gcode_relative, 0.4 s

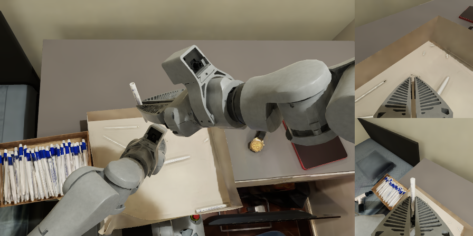R 608 -28 324, 36 48 -80, 66 -73 -14, 8. L 619 -86 33, 47 -38 -80, -62 -79 1, 8. Camera 372 27 881, 34 -19 -92, -14 -98 15

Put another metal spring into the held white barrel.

T1 G91 G1 X-0.4 Y0.3 Z0.0 A0.0 B0.0 C0.0 S4.7
T2 G91 G1 X0.1 Y-0.6 Z-0.2 A0.0 B0.0 C0.0 S7.1
